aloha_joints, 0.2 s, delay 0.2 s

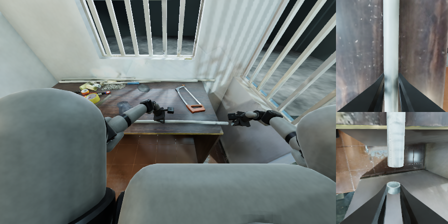R joints -15 47 -8 -70 -31 -16 -60, 535 -417 16, 26 19 -95, 96 -6 26, 20. L joints -30 24 -40 -75 -23 19 -66, 558 92 17, 0 -34 -94, -100 2 -1, 21. Torso joints 616. Base. Camera 63 58 622, 70 0 -72, 0 -100 0
[-0.526, 0.412, -0.697, -1.308, -0.409, 0.334, -1.155, 0.24, -0.254, 0.828, -0.148, -1.217, -0.535, -0.286, -1.039, 0.22, 0.616, 0.000, 0.000, 0.000]

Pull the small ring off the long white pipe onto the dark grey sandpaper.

[-0.526, 0.412, -0.697, -1.308, -0.409, 0.334, -1.155, 0.00, -0.258, 0.823, -0.143, -1.208, -0.538, -0.295, -1.039, 0.00, 0.616, 0.000, 0.000, -0.001]
